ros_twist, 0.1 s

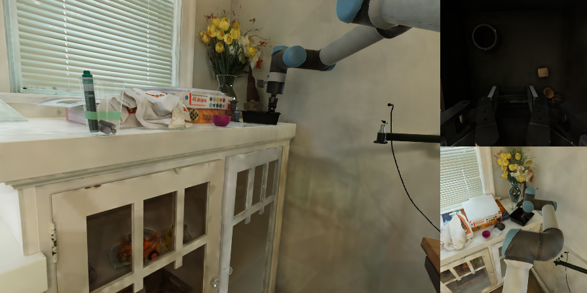R 644 -618 414, 6 3 -100, 18 -98 -2, 40. Camera 389 492 466, 40 -90 -17, -91 -42 6

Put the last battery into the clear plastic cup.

twist: {linear: {x: 0.004, y: 0.001, z: -0.021}, angular: {x: 0.00, y: 0.00, z: 0.00}}
gripper: {position: 0.000}
